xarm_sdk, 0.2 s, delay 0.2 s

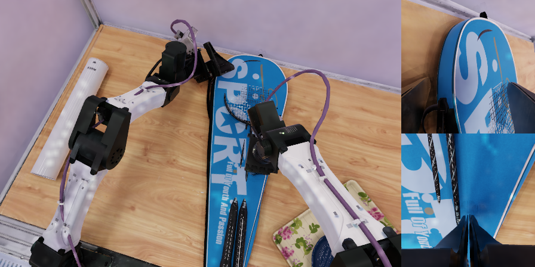R 354 -88 45, 18 6 -98, 10 -99 -4, 0. L 653 80 49, 76 -59 -26, -17 -57 80, 86. Camera 145 6 745, 36 10 -93, 28 -96 0
right.set_servo_cartesian([353.5, -88.2, 44.9, -177.6, -10.4, 5.2])
right.set_gripper_position(0)
left.set_servo_cartesian([653.3, 80.4, 48.6, 108.0, -32.5, 42.4])
left.set_gripper_position(835)

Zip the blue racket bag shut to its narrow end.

right.set_servo_cartesian([350.9, -98.8, 35.0, -180.1, -9.3, 5.6])
left.set_servo_cartesian([652.3, 75.1, 51.7, 107.6, -32.4, 41.5])
left.set_gripper_position(845)
